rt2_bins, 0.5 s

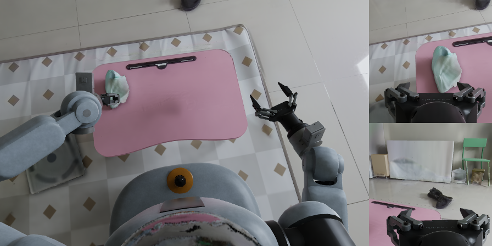R 423 -318 194, 93 27 -25, 29 -96 3, 102. L 513 232 121, 52 5 -86, -10 -99 -12, 101. Camera 83 -4 1015, 30 -5 -95, -15 -99 0

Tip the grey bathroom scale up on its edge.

0 128 128 128 128 128 128 0 84 162 111 157 123 108 24
